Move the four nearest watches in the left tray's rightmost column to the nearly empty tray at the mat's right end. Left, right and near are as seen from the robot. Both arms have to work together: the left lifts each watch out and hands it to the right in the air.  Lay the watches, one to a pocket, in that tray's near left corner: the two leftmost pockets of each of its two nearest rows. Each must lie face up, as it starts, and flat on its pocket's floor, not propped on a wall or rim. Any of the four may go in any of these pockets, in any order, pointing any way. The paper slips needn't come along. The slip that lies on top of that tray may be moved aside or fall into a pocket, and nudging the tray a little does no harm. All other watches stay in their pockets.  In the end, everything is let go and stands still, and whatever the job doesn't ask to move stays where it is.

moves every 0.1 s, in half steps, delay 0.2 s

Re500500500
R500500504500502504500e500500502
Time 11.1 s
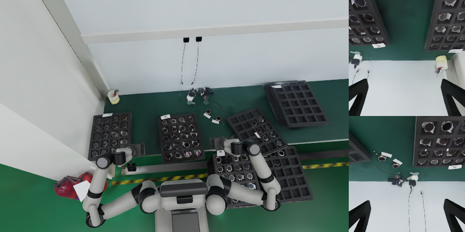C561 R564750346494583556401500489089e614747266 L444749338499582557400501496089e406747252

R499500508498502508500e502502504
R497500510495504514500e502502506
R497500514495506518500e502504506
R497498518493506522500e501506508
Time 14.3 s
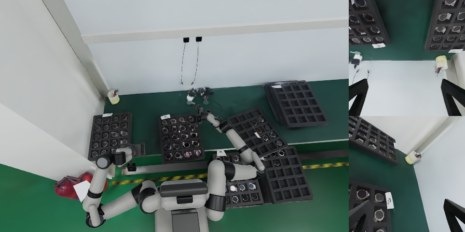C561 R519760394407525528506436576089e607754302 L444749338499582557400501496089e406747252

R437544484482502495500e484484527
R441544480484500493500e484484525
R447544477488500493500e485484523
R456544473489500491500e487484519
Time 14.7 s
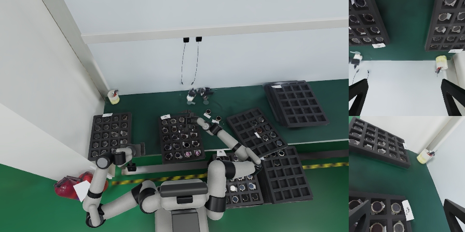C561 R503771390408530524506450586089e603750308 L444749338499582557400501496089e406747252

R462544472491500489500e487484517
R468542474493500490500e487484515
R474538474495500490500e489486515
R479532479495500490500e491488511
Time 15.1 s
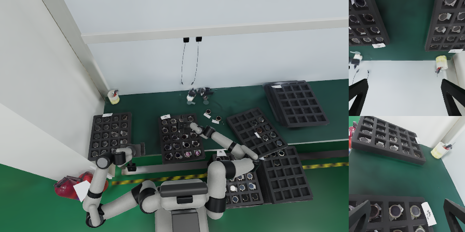C561 R494782384410538520503458591089e601747311 L444749338499582557400501496089e406747252

R483528481497500492500e491490509
R487522485498500494500e494492508
R493518490498500494500e496494506
R496510498e496494504
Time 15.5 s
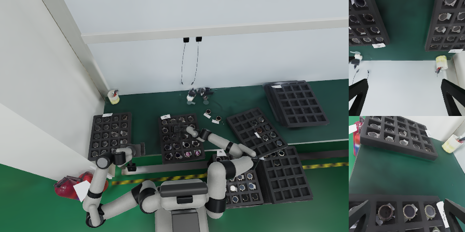C561 R490788378412544517500463593089e599745314 L444749338499582557400501496089e406747252

R498504502e498496502
hold
hold
hold
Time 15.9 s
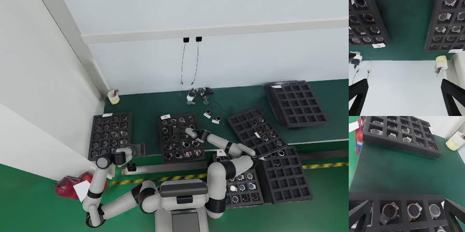C561 R489790377413546517499463593089e599745314 L444749338499582557400501496089e406747252

hold
L500498502500500498500e500500500
L502494506501496490500e500502502
L501484512500492476500e500504502
L501474520500488464500e500508504
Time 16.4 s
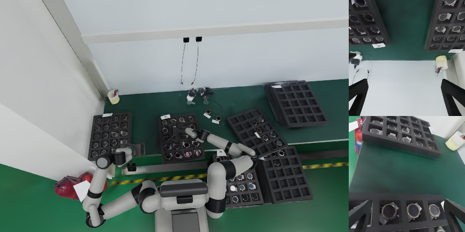C561 R489790378413546517499463593089e598745314 L444749339500582557400502496089e406747252

L498462528503482454500e500510506
L496450536504480444500e499512508
L485436545504478434500e499514510
L473424554507474426500e499518512
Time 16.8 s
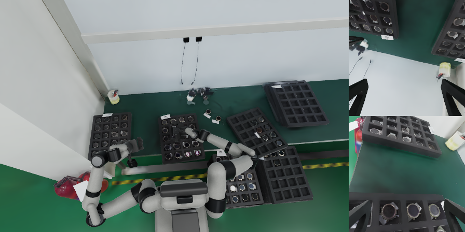C561 R489790378413546517499463593089e598745314 L444744343516580558405528487089e406749253

L460414560511472419500e499520514
L442406564513470413500e501524516
L417402571512466409500e501524522
L393406575512464405500e500524528
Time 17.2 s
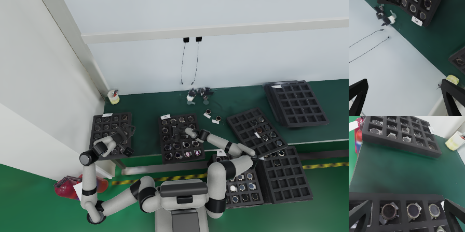C561 R489790378413546517499463593089e598745314 L438729355543561567437573474089e406752256

L371416578514462403500e502524532
L351440581512460401500e504526536
L339468582508458400500e505524542
L334502584502456404500e505522546
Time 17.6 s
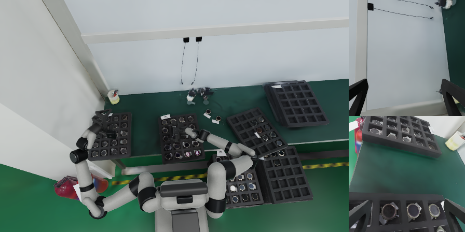C561 R489790378413546517499463593089e598745314 L415713372552521583506596472089e406756261

L342540586496456406500e507520553
L360576589490458411500e510518557
L388610591481460417500e512514561
L420634589473464424500e514508563
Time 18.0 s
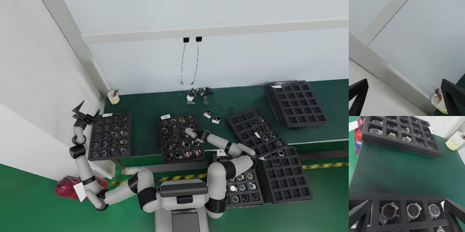C561 R489790378413546517499463593089e598745314 L382719390526494596572567484089e407761271

L461652586466468432500e514502563
L497660578460472441500e518498563
L532662568455476451500e520496563
L559652554452482461500e520492563
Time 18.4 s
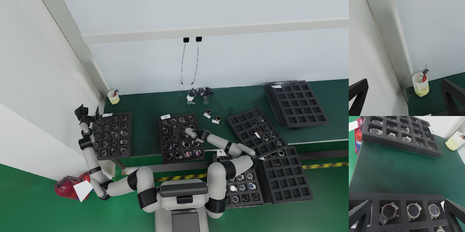C561 R489790378413546517499463593089e598745314 L368751408500511599598519498089e410762283

L578642539450488471500e522488560
L587624523449492479500e522484558
L592606510451496487500e523482554
L590586500454500493500e521480547
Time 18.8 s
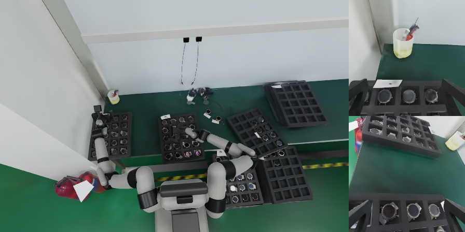C561 R489790378413546517499463593089e598745314 L380785417494548588599495509089e414761295

L581568491458502499500e521480543
L569552484462502504500e520482537
L557538484468504504500e516482531
L545528485476504504500e512486525
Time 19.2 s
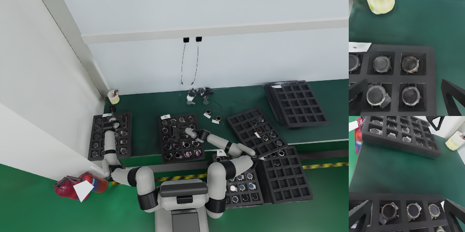C561 R489790378413546517499463593089e598745314 L396804415496574567599495512089e417757303

L531518488484502503500e509490517
L518510493490502501500e507494510
L508504497e504498506
L504500500
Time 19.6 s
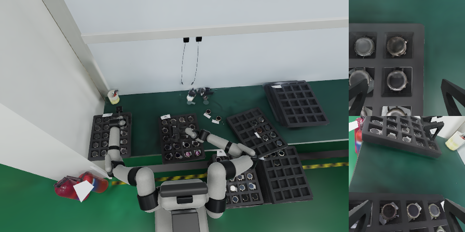C561 R489790378413546517499463593089e598745314 L404810412495584554599499510089e420755308

hold
L504502500
L504502498
L504502498
hold
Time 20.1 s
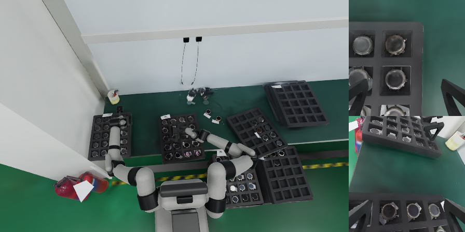C561 R489790378413546517499463593089e598745314 L405810412495584553600500510089e420755308

hold
R500500500500500500469 L502520502500500500492
R500500500500500500468 L504534504500500500492
R500500500500500500482 L506536506
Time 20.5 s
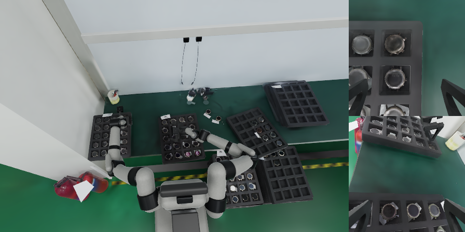C561 R489790378413546517499463593083e598745314 L405810412495585553600500510087e420755308

L506528504
L502522504
L500520502
L500518502
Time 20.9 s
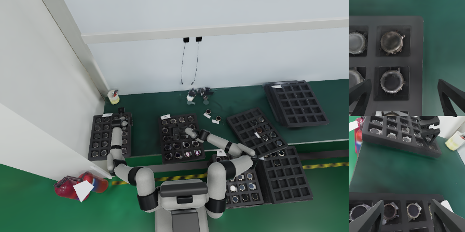C561 R489790378413546517499463593057e598745314 L406816412495585553600500510081e422756309

L502514502
L502514502
L502514502
L500516500
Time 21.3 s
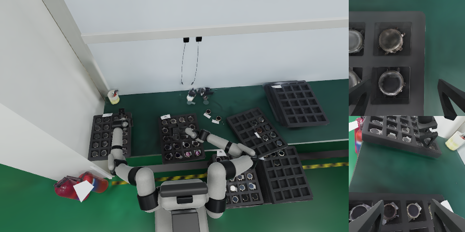C561 R489790378413546517499463593057e598745314 L405819412495585553600500510081e423757310

L500512500
L500506500
hold
hold
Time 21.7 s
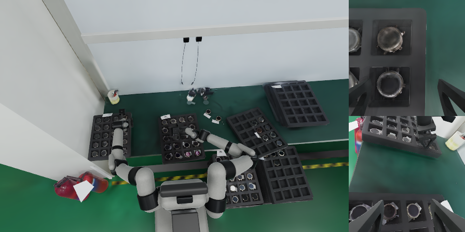C561 R489790378413546517499463593057e598745314 L405821412495585553600500510081e423757310

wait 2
L500512500500502506500
L498522500499502512500
L498528500499502516500
L496528502499500518500
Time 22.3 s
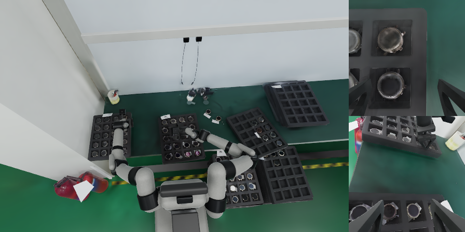C561 R489790378413546517499463593057e598745314 L405822413493585553600503509081e424758310

L494524504497498516500
L498520504495498510500
L500512506494500504500
L499504510492498501500
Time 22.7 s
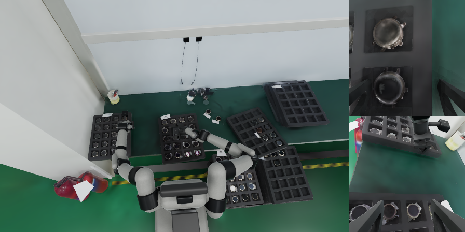C561 R489790378413546517499463593057e598745314 L405829412484585550599513508081e427759312

L502502506490498493500
L504502502491498487500
L506500500491498483500
L510500499491498481500
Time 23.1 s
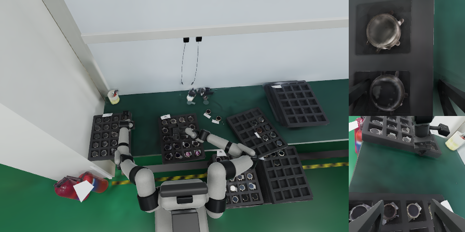C561 R489790378413546517499463593057e598745314 L405831413485588545599512508081e431756317

L512498497495500478500
L514498495500500476500
L516496493500498474500
L516496493500498472500
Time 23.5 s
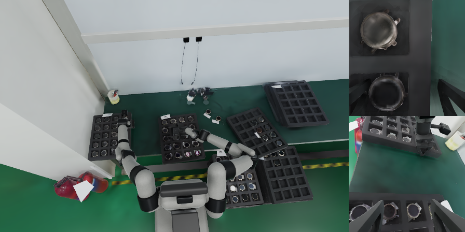C561 R489790378413546517499463593057e598745314 L406831413496591542600501507081e433751321

L514496495502498474500
L514494497504500476500
L512488499510498475500
L512484499514498471500
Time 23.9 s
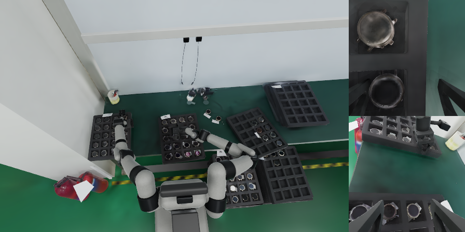C561 R489790378413546517499463593057e598745314 L407829413509589544599485508081e432750321

L510486497514496471500
L510484497516496471500
L514488495509498477500
L516490497505500484500
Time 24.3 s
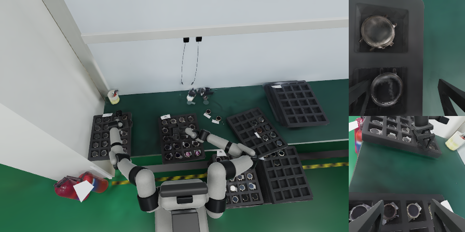C561 R489790378413546517499463593057e598745314 L407825412522582552595469509082e427751316

L518490501503500490500
L520488501501502492500
L524490502500502498500
L528490504500502502500e499518490
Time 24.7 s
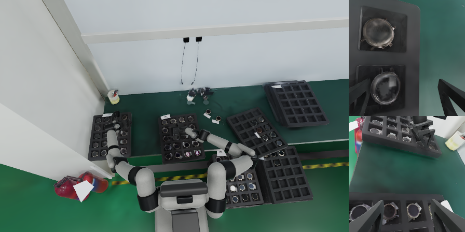C561 R489790378413546517499463593057e598745314 L407823412527578556592462509082e424754312

L528496500500502506500
L524504496498502508500
L503508490497500510484
L487506491497498510484
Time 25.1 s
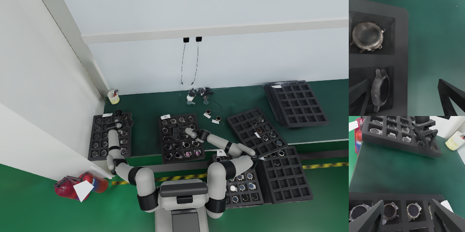C561 R489790378413546517499463593057e598745314 L411821413524579556594466507082e423756311

L485506491498498508492
L485504491498500508500
L484502493499500508487
L480502493499498510487
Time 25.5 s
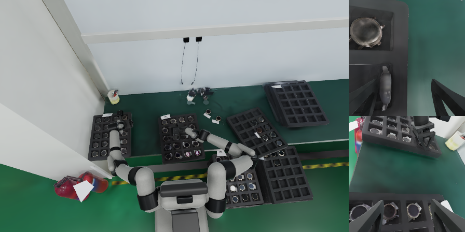C561 R489790378413546517499463593057e598745314 L411823412521581555595470508064e423758309

L479502491499498510494
L486500495
L488498497
L490498497
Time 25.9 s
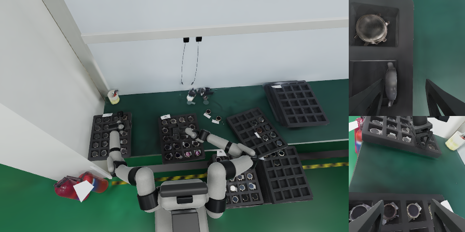C561 R489790378413546517499463593057e598745314 L410824410517582555596474508051e422759308

L490498499
L492498499
L492496499
L492498499
L494498500
hold
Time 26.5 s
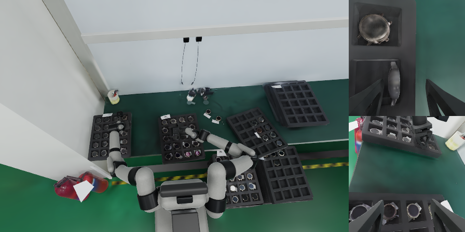C561 R489790378413546517499463593057e598745314 L409824410516582555597475508051e422759308

hold
L496500498500500500496
L492502498
L486502499500500500484
L486504499500500498487
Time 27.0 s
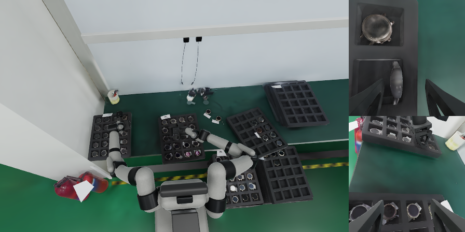C561 R489790378413546517499463593057e598745314 L408823410516582555597476508049e422758308

L486504499500500498482
L488500501500500500489
L492504501500500500489
L498508500
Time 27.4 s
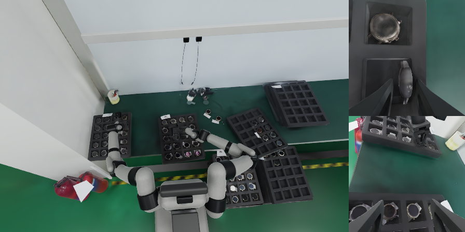C561 R489790378413546517499463593057e598745314 L405824410516582555597476509025e422757308

L506514502
L510516505
L514512503
L518508503
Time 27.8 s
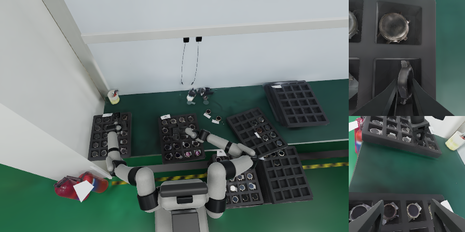C561 R489790378413546517499463593057e598745314 L402826409514582555597477509017e422757309

L514504503500502498490
L514504503500502498490
L512496503500502498492
L510490501500502498493
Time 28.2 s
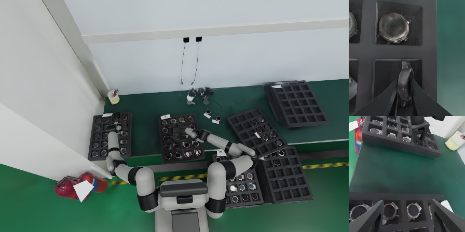C561 R489790378413546517499463593057e598745314 L403826410514582555597477509015e422757309

L504474500498500498493
L496462496498500498495
L492450498
L492438499
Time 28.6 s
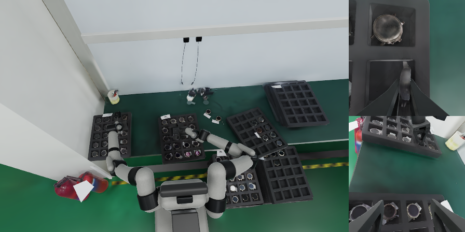C561 R489790378413546517499463593057e598745314 L405824410516582554597476508011e422756309

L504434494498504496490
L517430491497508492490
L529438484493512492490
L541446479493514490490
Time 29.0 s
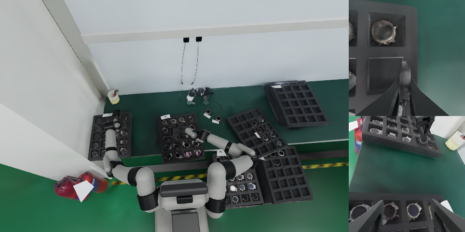C561 R489790378413546517499463593057e598745314 L406815408519583552597475506011e419754307

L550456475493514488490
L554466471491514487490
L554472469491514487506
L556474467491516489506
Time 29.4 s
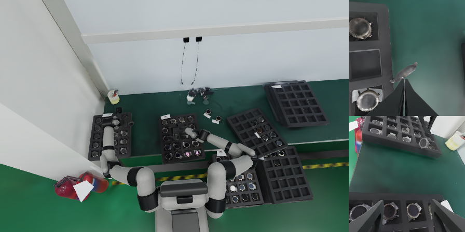C561 R489790378413546517499463593057e598745314 L415805404529584545595468499000e416750306

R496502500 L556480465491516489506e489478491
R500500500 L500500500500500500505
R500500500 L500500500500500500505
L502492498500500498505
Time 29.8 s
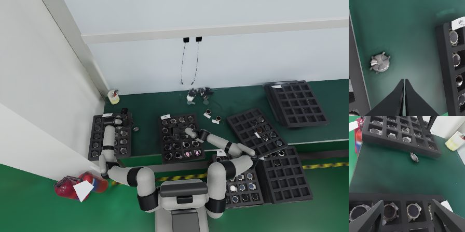C561 R489790378413546517499463593057e598745314 L427801399540584537591460491001e415748304

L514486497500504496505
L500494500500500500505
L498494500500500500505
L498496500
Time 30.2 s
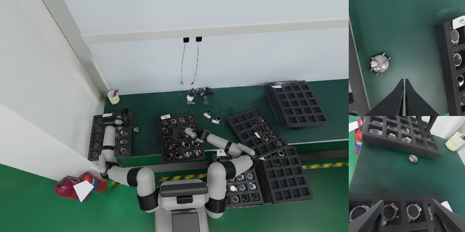C561 R489790378413546517499463593057e598745315 L427802399540584537591460491002e414747304

L498500502500508502540
L498504504502516506540
L496508506503526510538
L494510508505532512519
L492508507505532512508
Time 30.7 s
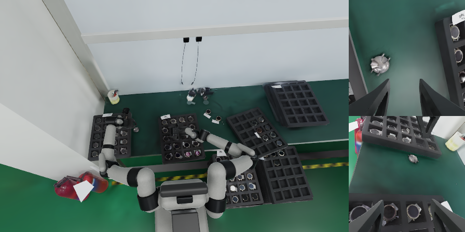C561 R489790378413546517499463593057e598745315 L427803399541585533591463483041e414744305

L491504509505532512500
L493508510505534512500
L497512510503534512500
L505514508503536512500
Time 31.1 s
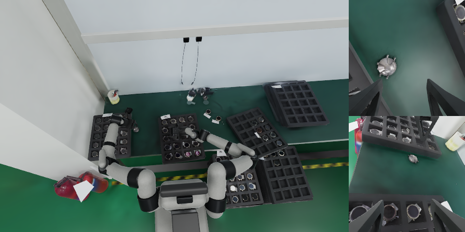C561 R489790378413546517499463593057e598745315 L425806399540588526587472461053e415739307

L509514509503536510500
L505514508503536510500
L504516506503534512500
L506516506503534512500
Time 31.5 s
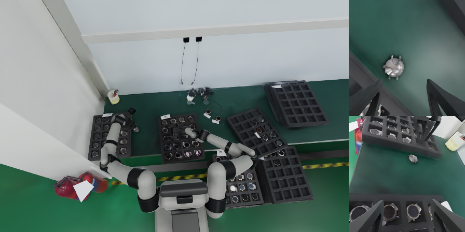C561 R489790378413546517499463593057e598745315 L424809401538591518577480440053e417736310

L508516504503536510500
L506516504503536510500
L504518504503536512500
L506518502503536512500
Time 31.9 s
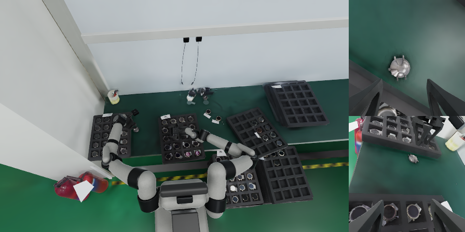C561 R489790378413546517499463593057e598745315 L424812401533594512562488422053e419737312

L508518502501536510500
L506518502501534512500
L504520502503534512500
L506518502503536510500
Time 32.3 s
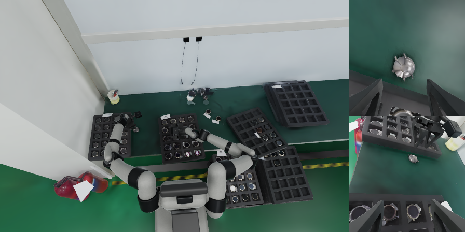C561 R489790378413546517499463593057e598745315 L424816402527596506541495409053e421738313

L504520500501536512500
L506520500499526508500
L510518501500514504500
L508516501500510502500
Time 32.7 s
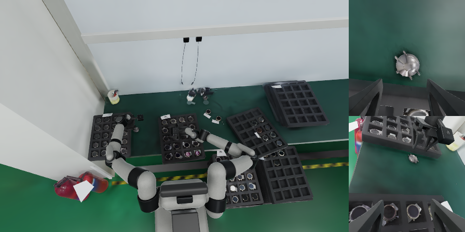C561 R489790378413546517499463593057e598745315 L423819402519598503521499402053e423739315

L504510500500506500500
L504514498
L504512502
L506514502
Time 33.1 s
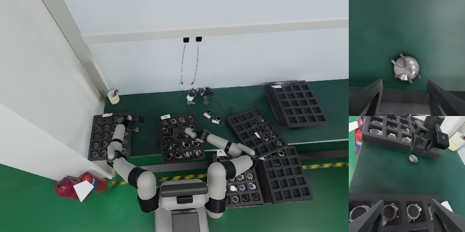C561 R489790378413546517499463593057e598745315 L424822402517599501513499401053e424740316

L508512502
L506508502
L504502502
L504500502
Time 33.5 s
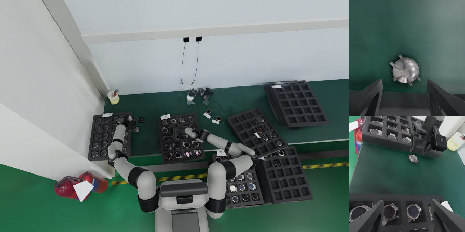C561 R489790378413546517499463593057e598745315 L424824402517598501513498401053e425741316

L504500502
hold
L506516500
L508532499502502500500
L508538497
L506536496
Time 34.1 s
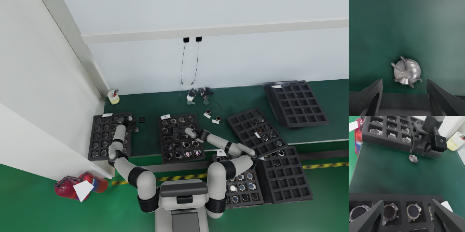C561 R489790378413546517499463593057e598745315 L424824402517598501513499401053e425741317

L504524500
L504516502
L504512502
L502512500
